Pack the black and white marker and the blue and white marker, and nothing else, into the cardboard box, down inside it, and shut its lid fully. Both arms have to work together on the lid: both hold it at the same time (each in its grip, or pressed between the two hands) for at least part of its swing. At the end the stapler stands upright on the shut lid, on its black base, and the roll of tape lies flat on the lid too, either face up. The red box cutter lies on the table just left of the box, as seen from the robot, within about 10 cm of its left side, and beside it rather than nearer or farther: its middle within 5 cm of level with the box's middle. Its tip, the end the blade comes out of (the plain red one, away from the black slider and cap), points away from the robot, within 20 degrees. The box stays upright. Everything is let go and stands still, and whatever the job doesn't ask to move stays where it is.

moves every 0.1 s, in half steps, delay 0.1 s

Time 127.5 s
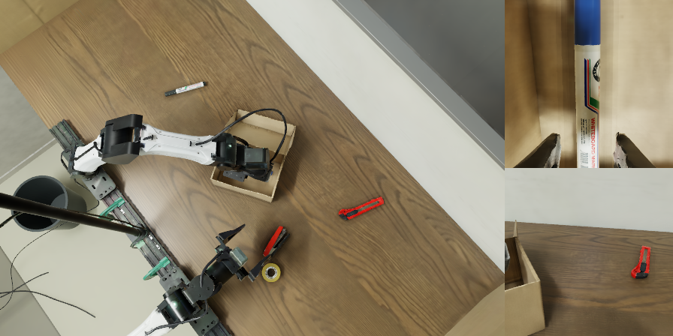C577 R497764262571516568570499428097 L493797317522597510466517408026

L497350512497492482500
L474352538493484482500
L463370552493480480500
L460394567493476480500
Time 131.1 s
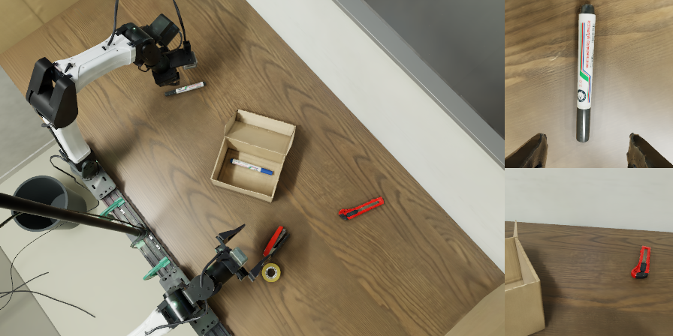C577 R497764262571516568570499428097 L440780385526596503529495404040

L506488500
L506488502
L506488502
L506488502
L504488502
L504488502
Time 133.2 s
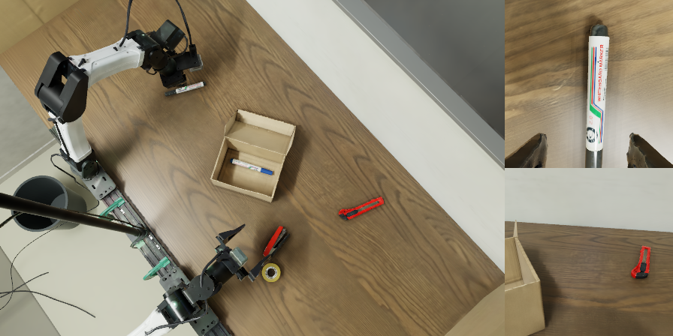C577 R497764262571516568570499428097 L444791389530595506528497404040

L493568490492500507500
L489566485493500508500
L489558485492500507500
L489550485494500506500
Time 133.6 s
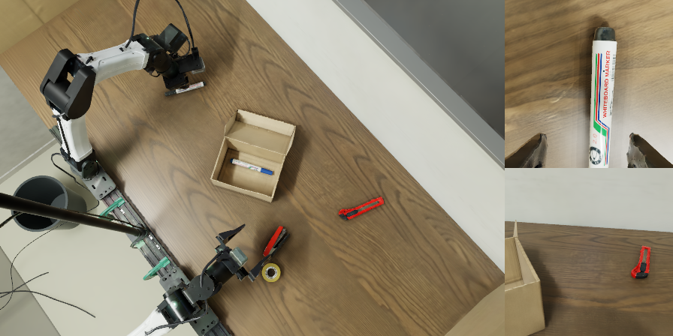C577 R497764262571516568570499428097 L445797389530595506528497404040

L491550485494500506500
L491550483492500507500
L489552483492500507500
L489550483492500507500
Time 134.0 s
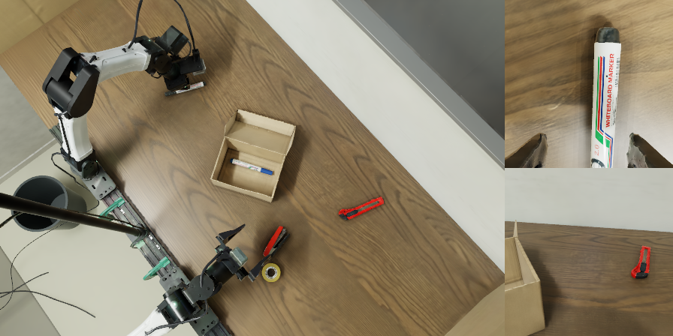C577 R497764262571516568570499428097 L445799390530595506528497404040

L489546481492500507500
L489540481494500506500
L489534481494500506500
L489532481494500506500
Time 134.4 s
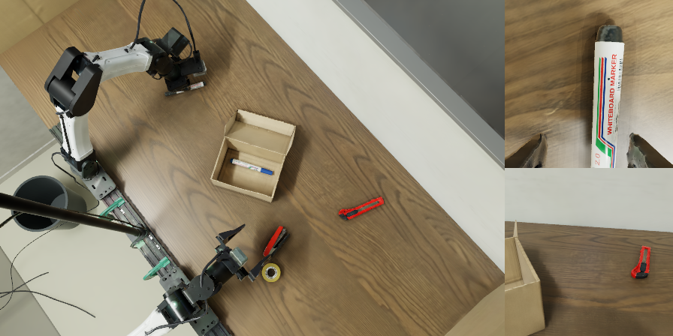C577 R497764262571516568570499428097 L445801390530595506528497404040

L491532483494500506500
L489532483494500506500
L491526485494500506500
L493516490
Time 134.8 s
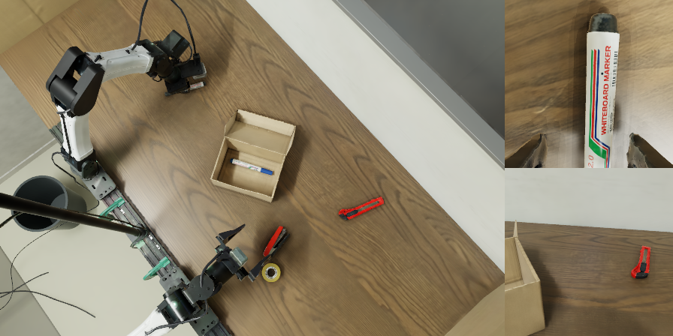C577 R497764262571516568570499428097 L444804388528596503528495404040

L498506498
hold
hold
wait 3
L500498500500498500469
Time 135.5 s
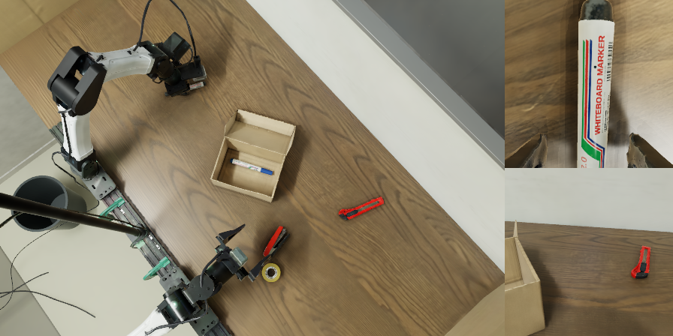C577 R497764262571516568570499428097 L444805387527596503528495404040

L500498500500498500469
L500498500500498500486
L500498500500500500495
L500498500500500500495
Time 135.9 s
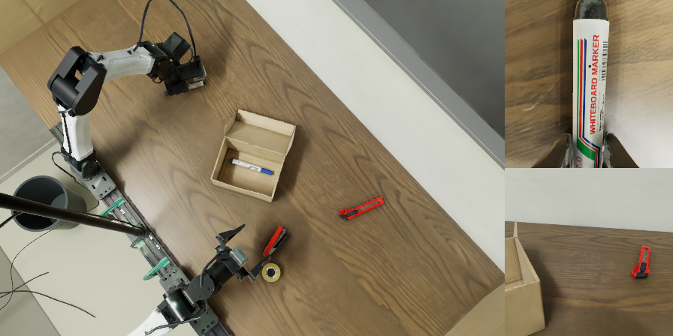C577 R497764262571516568570499428097 L444805387527596503528495404015

L500498500500500500495
L500478500500500498505
L500460500
L513422487504504494500
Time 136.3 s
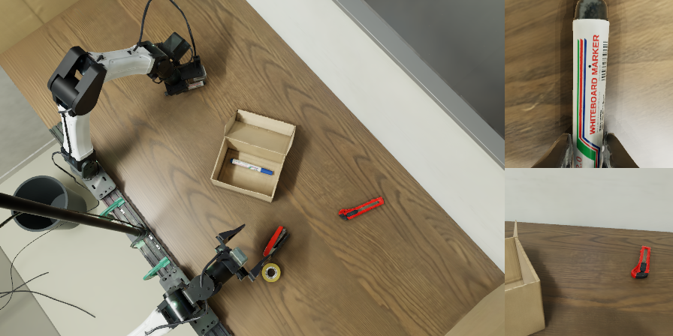C577 R497764262571516568570499428097 L443805387527596502528495404015

L529384478507510488500
L552350473515516479500
L568332472520518471500
L570334463518520469500
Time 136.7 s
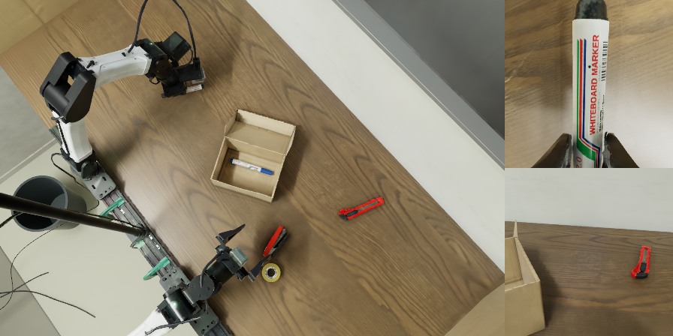C577 R497764262571516568570499428097 L445794380526597500523494403015

L565342454514520471500
L565350446510520471500
L568354439510520471500
L566374438508518473500
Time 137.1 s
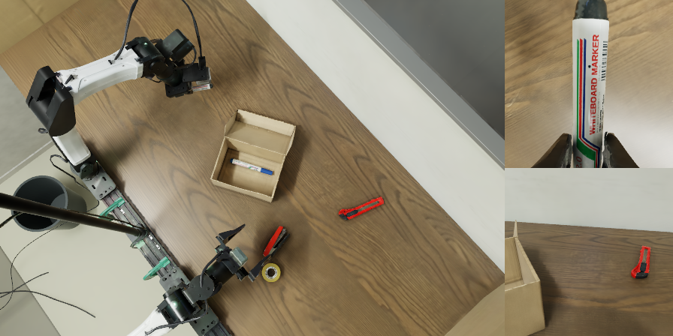C577 R497764262571516568570499428097 L454774371534594501512497401015

L562394440504516476500
L554410440503514480500
L539428459501508482500
L541438455501508484500
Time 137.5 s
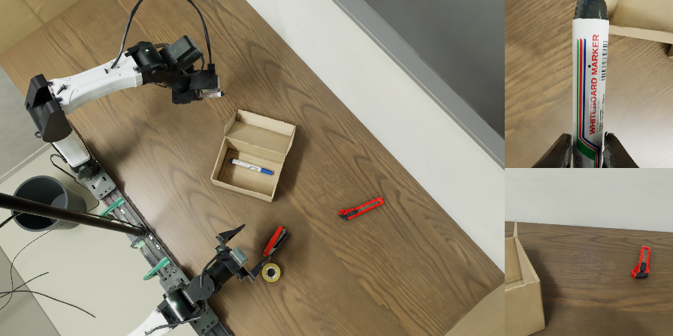C577 R497764262571516568570499428097 L464762359541591499501498400015

L545444445499510486500
L556444432499512486500
L543452453499508486500
L541466455497506490500
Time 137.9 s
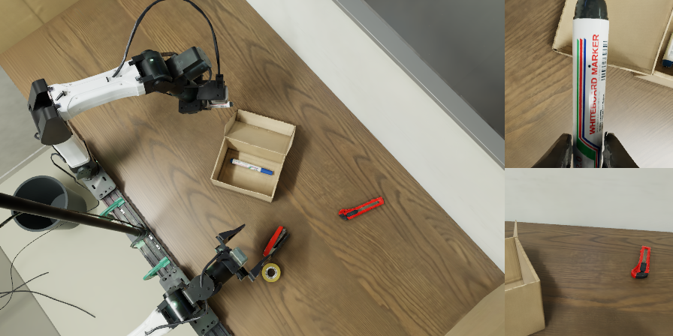C577 R497764262571516568570499428097 L470757349544590496494498400015

L545476449495508492500
L558478434493512492500
L543480451496508494500
L543480451494508494500
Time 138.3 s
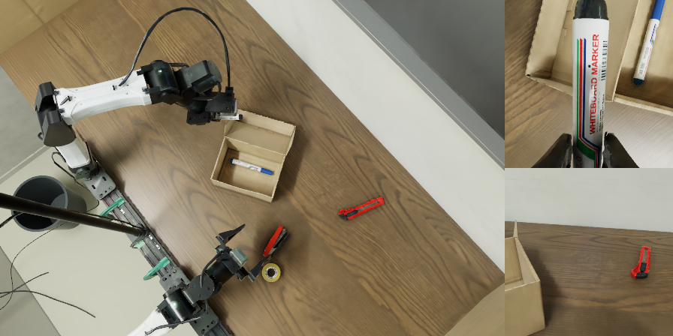C577 R497764262571516568570499428097 L476756341544589492489497401015

L547478447494508494500
L558478434493510492500
L543480449494508494500
L541484449494508496500
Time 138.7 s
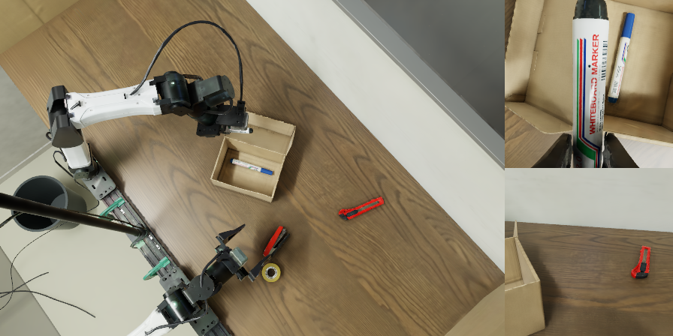C577 R497764262571516568570499428097 L484757330544589487483494402015

L547484445494510496500
L556486430494512496500
L541486447494510496500
L537500454492510503500
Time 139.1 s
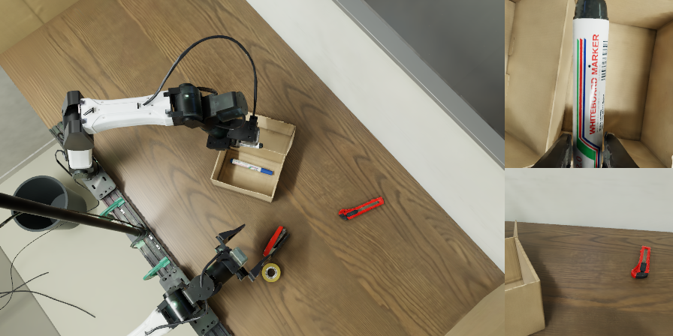C577 R497764262571516568570499428097 L489757322542589484478492403015

L539512453492512507500
L547524447493516508500
L531546456493516516500
L519558477493514520500
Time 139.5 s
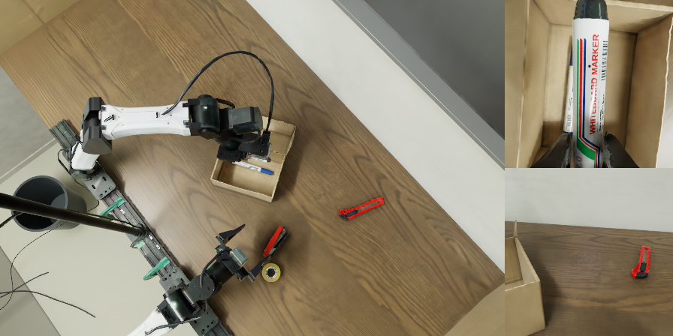C577 R497764262571516568570499428097 L495765313532592479473487405015

L511554491495512518500
L512558495495512510500
L510558495496510502500
L508554493496508498500
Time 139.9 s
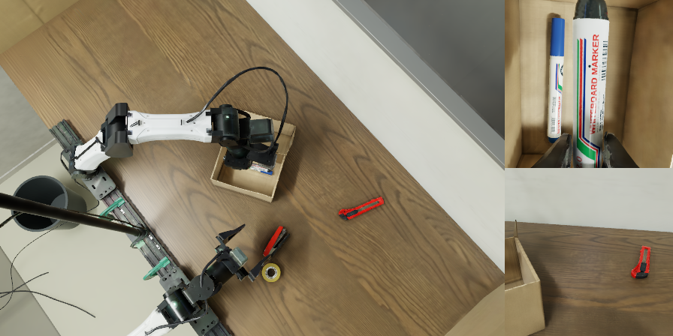C577 R497764262571516568570499428097 L496777312522595477472483406015

L498570494496508502500
L495576492496506502500
L495576490496506502500
L493568490496506502500
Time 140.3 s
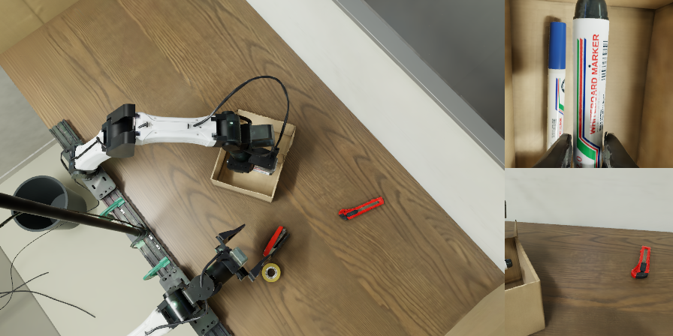C577 R497764262571516568570499428097 L496789312521595477471483406015

L495554490496506502500
L495542490496506500500
L497534490496504500500
L497526490496504500500
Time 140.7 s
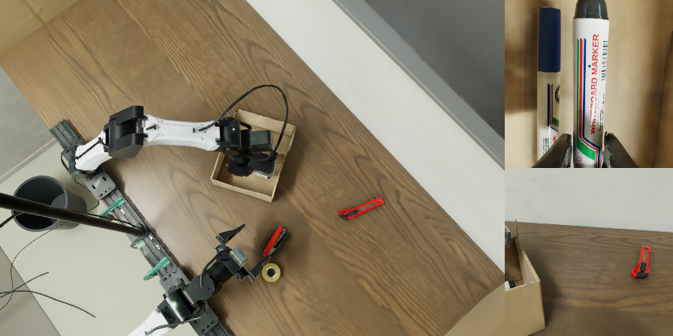C577 R497764262571516568570499428097 L495796312521595477471483406015

L499522492
L499522492
L497522492
L497524492
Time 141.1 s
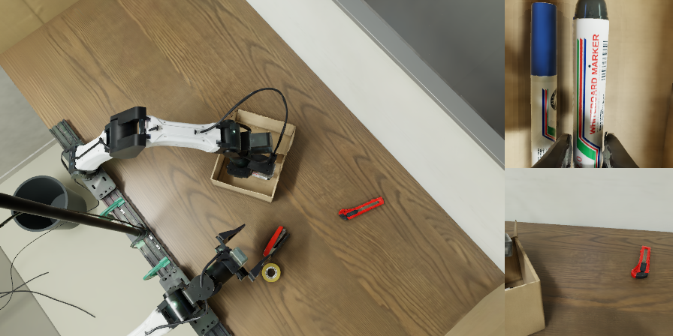C577 R497764262571516568570499428097 L495799311521595477471483406015

L497524492
L499520492
L498512494
L500508494
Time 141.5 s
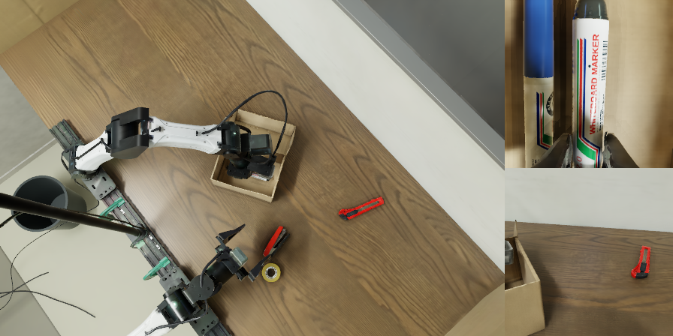C577 R497764262571516568570499428097 L495802311520595476471483406015

L500504494
L500504494
L500504494
L500504494
L500504496
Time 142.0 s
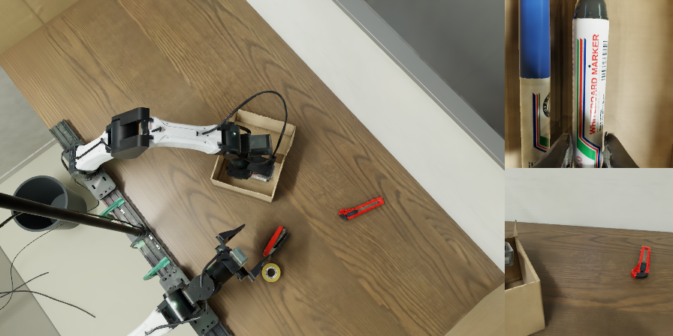C577 R497764262571516568570499428097 L495802311521595475470482406015

hold
hold
hold
hold
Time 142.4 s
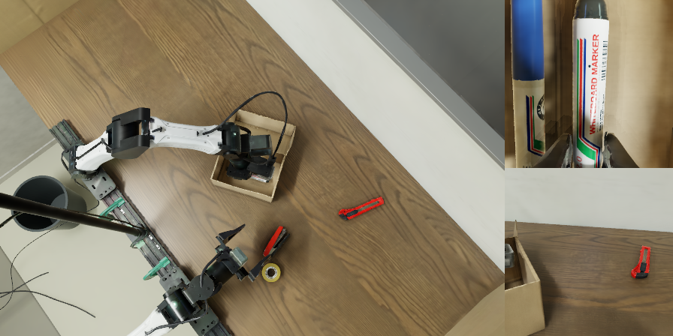C577 R497764262571516568570499428097 L495802310520595474470481407015

hold
R500490500494498500500 L500498500500500500514
R500482500488494501500 L500498502500500500512
R500460500476488500495 L500498502500500500506
